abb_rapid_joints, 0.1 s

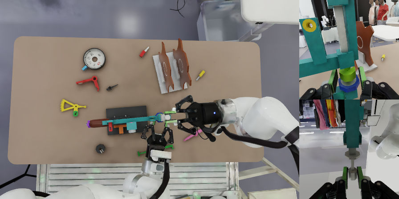R joints -77 36 93 -130 73 117 52, 475 -95 320, -9 99 10, -100 -9 0, 17. L joints -18 32 -46 -128 135 91 -142, 466 -91 122, 99 -17 0, -17 -99 -1, 41. Camera 476 10 1020, 8 -6 -99, 0 -100 6
T_ROB_R: MoveAbsJ [-76.7,35.9,92.6,-130.3,72.9,116.7,52.4], vmax, fine, tool0;
T_ROB_R: g_MoveTo 17.3;
T_ROB_L: MoveAbsJ [-18.2,32.3,-46.4,-128.4,135.1,91.5,-141.7], vmax, fine, tool0;
T_ROB_L: g_MoveTo 40.8;

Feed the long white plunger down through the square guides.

T_ROB_R: MoveAbsJ [-75.9,36.0,91.6,-130.2,72.8,116.7,51.9], vmax, fine, tool0;
T_ROB_R: g_MoveTo 0.0;
T_ROB_L: MoveAbsJ [-18.1,32.3,-46.4,-128.4,135.0,91.7,-141.8], vmax, fine, tool0;
T_ROB_L: g_MoveTo 40.9;
